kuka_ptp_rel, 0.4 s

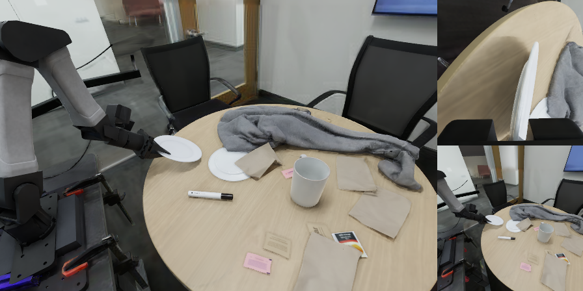R joints 46 123 38 34 25 -62, 330 188 63, 71 12 -70, 69 11 72, 6. Camera 239 -413 535, 35 70 -62, 86 -50 -8

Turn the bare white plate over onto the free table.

PTP_REL {A1 0.26, A2 3.00, A3 0.27, A4 1.38, A5 0.52, A6 -0.03}
GRIP(3.9)
